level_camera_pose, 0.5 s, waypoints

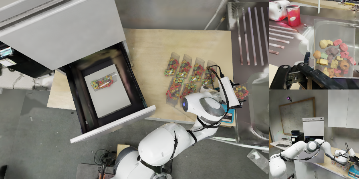R 474 821 177, 93 31 21, 22 2 -98, 88. Camera 952, -11 96 25, 99 11 0
R619705294593531521522502402088

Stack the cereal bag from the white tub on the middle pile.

R618705295593531522522502403088
